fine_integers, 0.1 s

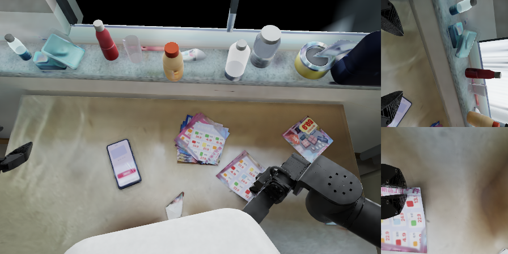R 272 -214 43, -7 8 -99, 67 75 1, 8. L 374 444 236, 74 -32 -59, -39 -92 1, 92. Camera 159 -12 895, 36 2 -93, 5 -100 0
27214,-21386,4282,-10859,-28502,-705,842,37385,44416,23633,25896,-5255,13201,9240

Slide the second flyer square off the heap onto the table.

25758,-22719,2213,-10810,-28432,-588,0,37385,44415,23633,25896,-5255,13201,9240
